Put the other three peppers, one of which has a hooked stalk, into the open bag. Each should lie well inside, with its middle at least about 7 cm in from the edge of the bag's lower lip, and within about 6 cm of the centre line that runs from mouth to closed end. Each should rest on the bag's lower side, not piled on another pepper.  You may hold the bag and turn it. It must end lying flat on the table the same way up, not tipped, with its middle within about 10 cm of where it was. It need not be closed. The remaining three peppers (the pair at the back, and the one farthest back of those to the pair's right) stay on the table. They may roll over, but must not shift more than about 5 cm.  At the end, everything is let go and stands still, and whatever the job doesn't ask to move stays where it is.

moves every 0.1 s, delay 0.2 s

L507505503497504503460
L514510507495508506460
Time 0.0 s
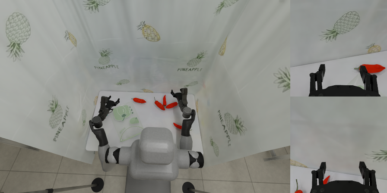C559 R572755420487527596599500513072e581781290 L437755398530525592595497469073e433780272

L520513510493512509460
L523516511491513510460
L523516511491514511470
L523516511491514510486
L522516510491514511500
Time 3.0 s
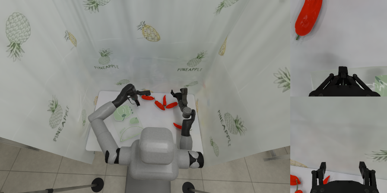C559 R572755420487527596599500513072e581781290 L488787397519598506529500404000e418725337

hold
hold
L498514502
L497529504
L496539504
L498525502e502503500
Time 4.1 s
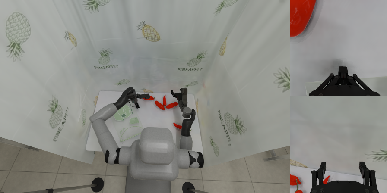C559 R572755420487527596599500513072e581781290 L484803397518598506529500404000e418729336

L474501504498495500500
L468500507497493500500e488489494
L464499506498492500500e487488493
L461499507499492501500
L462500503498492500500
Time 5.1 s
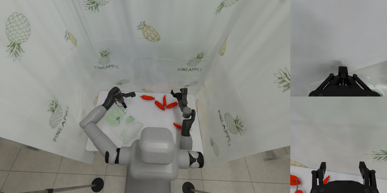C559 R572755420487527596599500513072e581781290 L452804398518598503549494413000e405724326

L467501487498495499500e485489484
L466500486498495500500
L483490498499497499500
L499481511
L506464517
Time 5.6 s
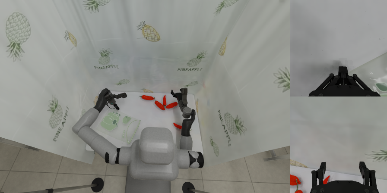C559 R572755420487527596599500513072e581781290 L436804392519598500557489418000e399720320

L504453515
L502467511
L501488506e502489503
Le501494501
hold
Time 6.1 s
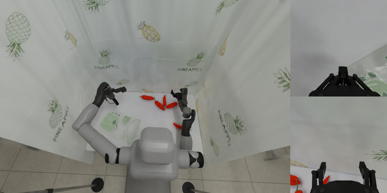C559 R572755420487527596599500513072e581781290 L439789398520598501556489418000e401715322

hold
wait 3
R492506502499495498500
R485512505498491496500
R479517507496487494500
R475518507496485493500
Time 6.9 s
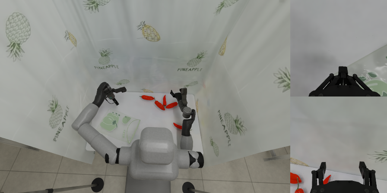C559 R569758420482528594598498519072e585780291 L438789398519598501556490418000e401714322

R475518507496484493500
R474519506495484493500
R475519505494484493500
R475518505495484493500
R476517505495485493500
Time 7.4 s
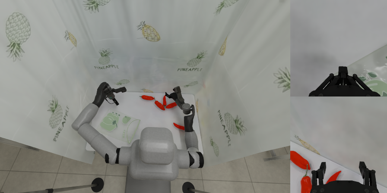C559 R556767423461540583588490546072e596775297 L438789398519598501556490418000e401714322

R476518503495485493500
R477517502495484492500
R478518502494485492500
R479516502495485492500
R479516500495485492500
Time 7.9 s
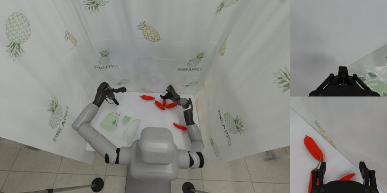C559 R544776424446553565570486570072e602766308 L438789398519598501556490418000e401714322

R482516499495485492500
R482515498495485492500
R482515497495485492500
R483514497495486493500
R490510499496491495500
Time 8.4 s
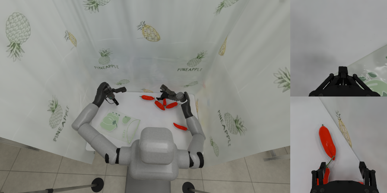C559 R533784422438565544546485588072e602757320 L438789398519598501556490418000e401714322

R493508501498495496500
R492508500498496496500
R491508499498496496500
R493506501499496497500
R495506501499497498500
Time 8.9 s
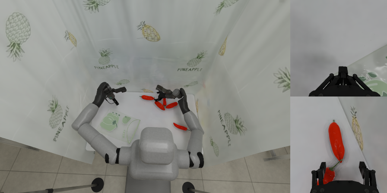C559 R528789422439572533535487593072e598752327 L438789398519598501556490418000e401714322

R496506500499497498500
R495505500499497498500e499491507
R494505500499497498500e498490507
R498503501
hold
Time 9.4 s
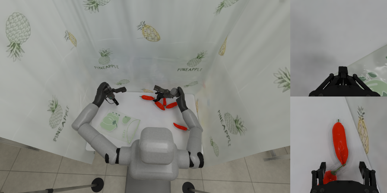C559 R526792422440574528529487595072e596749330 L438789398519598501556490418000e401714322

hold
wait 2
R490510503499500496500
R481520506498500493500
R476525507497500492500
R479525508497500492500
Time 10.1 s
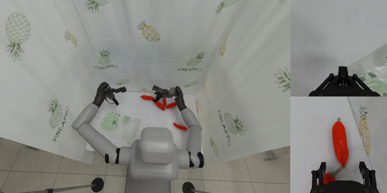C559 R521796423443578527527487595072e592747332 L438789398519598501556490418000e401714322

R484520506499500495500
R488515505
R496509503500501499460
R499504501500501499460
R501500501500501499462
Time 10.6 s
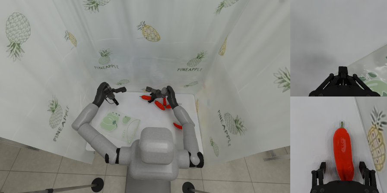C559 R514804425449582525526488596062e581745337 L438789398519598501556490418000e401714322

R501500501500500500481
R501500501500500500488
R501500501500500500489
R500500500500500500489
hold
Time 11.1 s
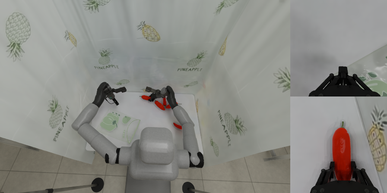C559 R514805426449582525527488596035e580745337 L438789398519598501556490418000e401714322

R496494496
R491488492
R486482488
R484480485
R490487490
R496496496
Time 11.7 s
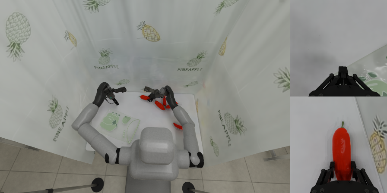C559 R509798422449583525527488595035e582746336 L438789398519598501556490418000e401714322

R502502500
hold
hold
hold
hold
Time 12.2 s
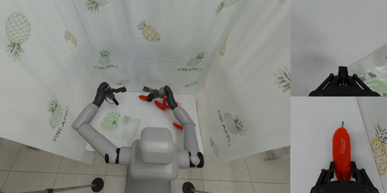C559 R508797421449582525527487595035e583746336 L438789398519598501556490418000e401714322

R498495500501500501490e502500500
R493480501503500504490e506499499
R486460500506500508490e512497499
R482441497509499512490e518496498
R480427491510498514490e523494497
R480419482511497514490e525492496
R481417471511496513490e526491495
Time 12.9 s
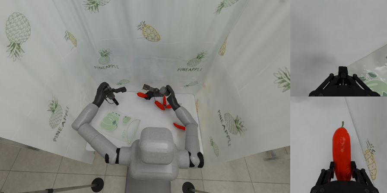C559 R502776419437570532529483594035e590745335 L438789398519598501556490418000e401714322

R483421461510495512490e526491494
R486430454509494511490e525492493
R490442450508493508490e523492492
R493456453506494505490e519493493
R495468462505495503490e514494495
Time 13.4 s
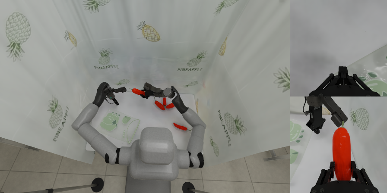C559 R494740399421551535525475593035e601741332 L438789398519598501556490418000e401714322

R497482476503497502490e509496496
R499492490e504498498
R501498498
hold
hold
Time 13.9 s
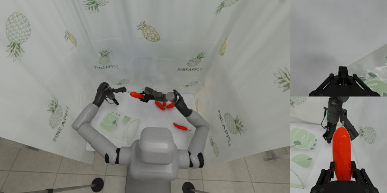C559 R493732389418546533522472593035e607741329 L438789398519598501556490418000e401714322

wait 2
R500540484495501494490e505509492
R506625437483501481490e514528473
R504610440484499483490e512525476
R512620405480495481490e513527468
R518599407484496482490e514523469
R511569427486495488490e508516478
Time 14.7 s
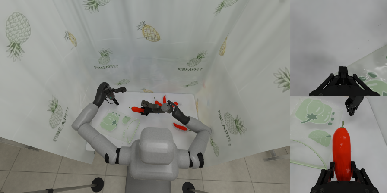C559 R497771368432569525519484597035e610748322 L438789398519598501556490418000e401714322

R501512480497498498490
hold
hold
hold
R492507498499500499490
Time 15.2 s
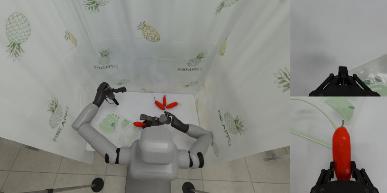C559 R499788350438578513513495599035e612753316 L438789398519598501556490418000e401714322

R483513497498500499490
R477519495496500500490
R477523494495501500490
R480518493496504501490e485511501
R483512492496505502492e490511497
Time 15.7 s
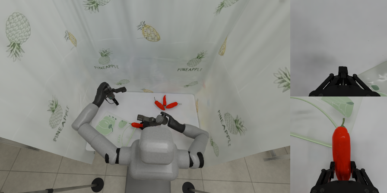C559 R491794349439578510514498599031e606757317 L438789398519598501556490418000e401714322

R487507492497505502500
R488504492498506501500
R487502493499506500500
R500500500500500500500
R500500500500500500500
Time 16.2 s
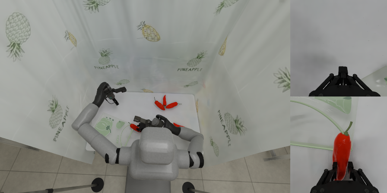C559 R485798346439578514525502597023e600763314 L438789398519598501556490418000e401714322

R500500503
R495500496
hold
hold
hold
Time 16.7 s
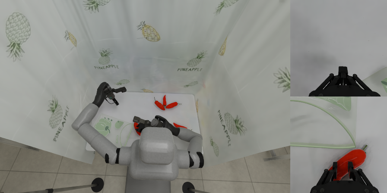C559 R485798346439578514524502597023e599764314 L438789398519598501556490418000e401714322

hold
hold
hold
R504486501500499502540
R509471501501497504540
R509461506499498507536
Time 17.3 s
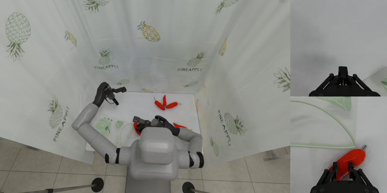C559 R485796345438577513524503597034e600763315 L438789398519598501556490418000e401714322

R506460508495499509516e518478511
R502472510491503508506e511486508
R500485513489507506500
R499496506492505503500
R500499502497502501500e501500500
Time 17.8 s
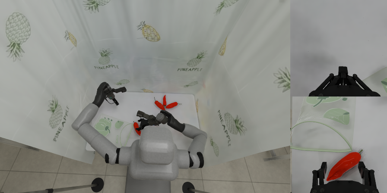C559 R487781348429570506525517595069e605758317 L438789398519598501556490418000e401714322

Re503496502
hold
hold
hold
R498499501500500501500e501498501
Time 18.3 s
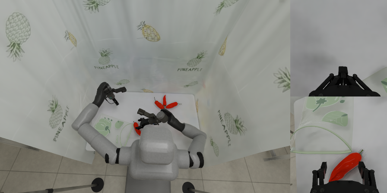C559 R487781348428569505526520594069e605758317 L438789398519598501556490418000e401714322

R491493499501499503500e499496504
R483486495502499505500e497494508
R474479492502499508500e495491512
R469474488502499510500e494488516
R467472487501500510500e493485519
R467472484499501509500e491482521
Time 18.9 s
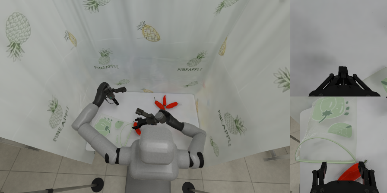C559 R477773347420560506524521595069e603754321 L438789398519598501556490418000e401714322

R469475484497504508500e490479522
R473482484495506506500e490476522
R479491485492508502500e489474522
R487502488490510498500e489472521
R496512492490513495500e490470519
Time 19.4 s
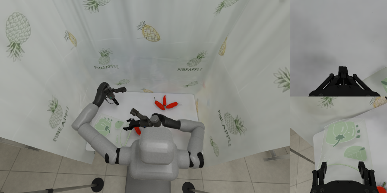C559 R463762340414550511530533590069e599744331 L438789398519598501556490418000e401714322

R506524495489515490500e490469517
R516533496489516486500e489469515
R525538499491517484500e490470513
R533540500492517482500e491472511
R538539500492516481500e492474509
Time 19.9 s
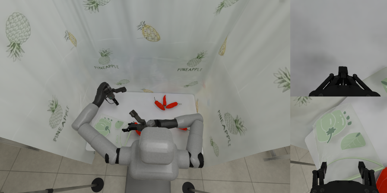C559 R467774339430567522561541568069e594730339 L438789398519598501556490418000e401714322

R540533500494514482500e493477507
R537527500496512485500e495481505
R530519499497509488500e496486503
R519511499498505492500e497492502
R507504499500501497500e499496501
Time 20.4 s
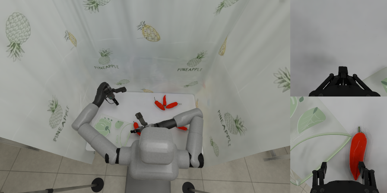C559 R486790340458586528585526546069e590720343 L438789398519598501556490418000e401714322

R501501499
hold
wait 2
R500510500500495500500
R500521502500491500500
R503528505499491499500
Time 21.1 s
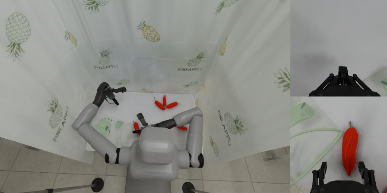C559 R486792339459587528584524548069e590720343 L438789398519598501556490418000e401714322

R502529504499491499500e508519495
R502523503500495499500e506521495
R501518500
R500509499499500500460
R500504499499500500460
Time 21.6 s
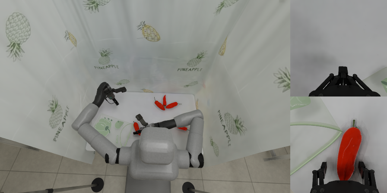C559 R487803341457587523578523558069e593724341 L438789398519598501556490418000e401714322

R500501500500500500465
R501501500500500500484
R501501500500500500492
hold
hold
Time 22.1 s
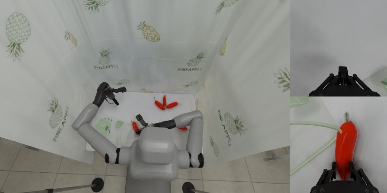C559 R487804341457587523578524558025e593725341 L438789398519598501556490418000e401714322

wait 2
R502493497
R503485494
R503474492
R503468492e508495498
R501478496e506500498
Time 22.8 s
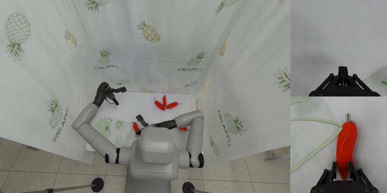C559 R488800339458588522578524557024e594724341 L438789398519598501556490418000e401714322

R498491499
hold
hold
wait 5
R497501506502502496536
R493502512504503492536
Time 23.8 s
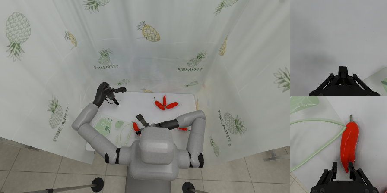C559 R489794338457587523578524558024e593723341 L438789398519598501556490418000e401714322

R489502515505503492526
R490504516506504492508
R493509513506504491500
R495513509505503491500
R498510505503502495500
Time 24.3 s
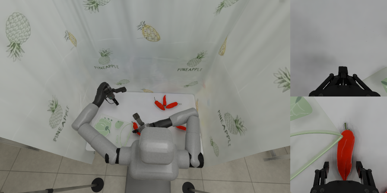C559 R485797344472590532584507554060e583723344 L438789398519598501556490418000e401714322

R499509502
R500510501
R500510500
R500508499e497499500
R499508499e496499500
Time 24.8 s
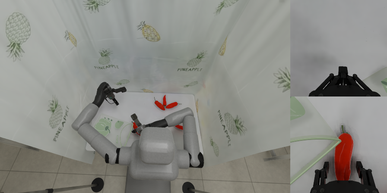C559 R485801345477591535585501553060e576724345 L438789398519598501556490418000e401714322

R500508501
R500508502
R500506500
R500503499
hold
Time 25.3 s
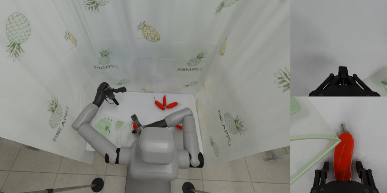C559 R485805345477591535585501553060e576724345 L438789398519598501556490418000e401714322

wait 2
R499502500
R499503500
R500504500
R500504500
R500504500
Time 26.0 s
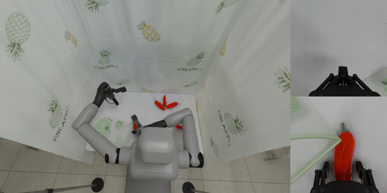C559 R485806345476591535585502553060e575725344 L438789398519598501556490418000e401714322

R500504501
R500505501
R500505500
R500504500
R500504500
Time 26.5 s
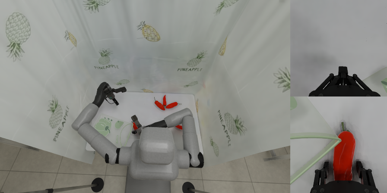C559 R485808345477591535585502553060e575726344 L438789398519598501556490418000e401714322

R500500500
R500500500
hold
hold
hold
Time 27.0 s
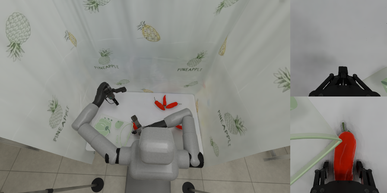C559 R484808345476591535585502553060e575726344 L438789398519598501556490418000e401714322

R500499500
R500497500
R500497500500500500461
R500497501501500500461
R500498501501500500472
R500499501501500500484
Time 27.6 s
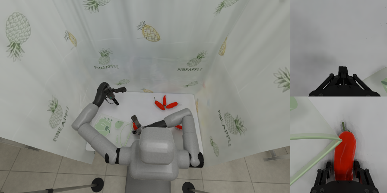C559 R485808345477591535585502553038e575726344 L438789398519598501556490418000e401714322

R500499501501500501484
R500499501500500501484
hold
hold
hold
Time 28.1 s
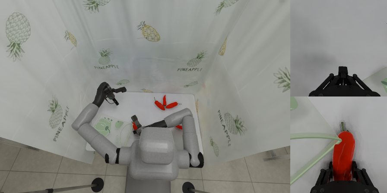C559 R485807345476591535585502553038e577725344 L438789398519598501556490418000e401714322

hold
R508496506501498500490
R516493512502496500490
R520489521504492502490
R519488526505489504490
R518491532505488504490
R515494534505487503490
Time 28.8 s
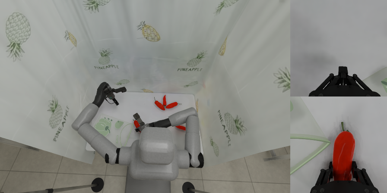C559 R491803353469588536579502562037e585720344 L438789398519598501556490418000e401714322

R511498524503492501490
R511499524502492500490
R509500526502488501490
R513499535502490500490
R513500532501490499490
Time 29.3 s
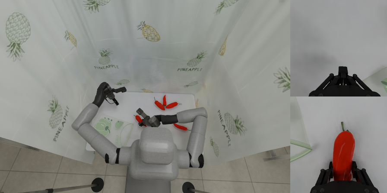C559 R495801365458584533563502577037e597713341 L438789398519598501556490418000e401714322

R513500531501490499490
R514501530500491499490
R515502528500491499490
R516503527500491499490
R517507525500492498490
